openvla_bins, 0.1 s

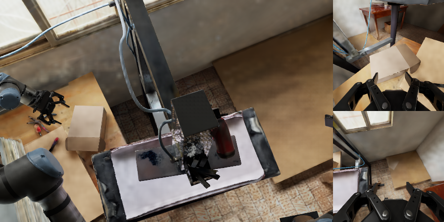R 571 13 1079, -6 -16 99, 99 -17 3, 88. L -468 21 1500, 67 46 58, -34 89 -32, 83. Camera 1587, 0 -33 -95

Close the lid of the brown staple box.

128 128 128 128 128 128 255 128 128 129 128 129 128 254
